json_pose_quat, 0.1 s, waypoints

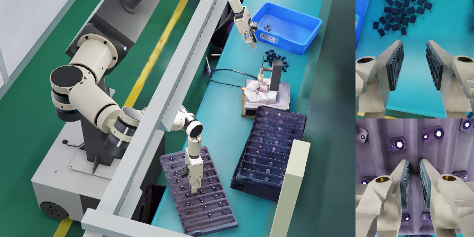R 588 -409 49, 0 0 -100, -55 84 0, 12. L 632 359 136, 37 18 -91, 8 -98 -16, 25. Base. Head 0 60. Camera 925 -1648 1761, -21 66 -72, 95 30 0
{"right": {"position": [0.588, -0.409, 0.049], "rotation": [0.001, -0.287, 0.958, -0.001], "gripper": 0.012}, "left": {"position": [0.632, 0.359, 0.136], "rotation": [0.087, -0.977, -0.023, -0.192], "gripper": 0.025}, "base": [0.000, 0.000, 0.000], "head": [0.000, 1.046]}

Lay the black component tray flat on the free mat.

{"right": {"position": [0.593, -0.419, 0.049], "rotation": [0.001, -0.314, 0.949, -0.001], "gripper": 0.000}, "left": {"position": [0.633, 0.347, 0.137], "rotation": [0.083, -0.979, -0.021, -0.185]}, "head": [0.000, 1.042]}
